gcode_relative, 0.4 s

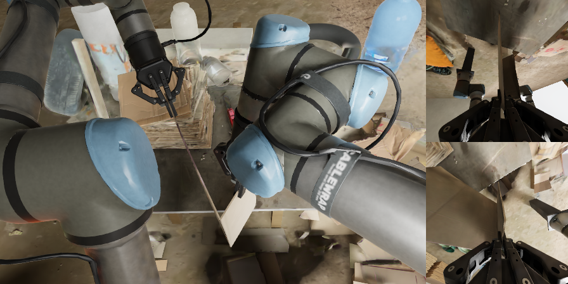R 328 36 307, -27 19 -94, -41 -91 -7, 4. L 503 192 343, -60 -38 -70, 45 -89 10, 4. Camera 0 6 864, 62 13 -77, 8 -99 -10

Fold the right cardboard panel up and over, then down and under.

T1 G91 G1 X-0.3 Y3.8 Z0.0 A-0.8 B-0.1 C2.7 S0.1
T2 G91 G1 X0.5 Y-3.3 Z0.5 A0.5 B-0.5 C-0.8 S0.1
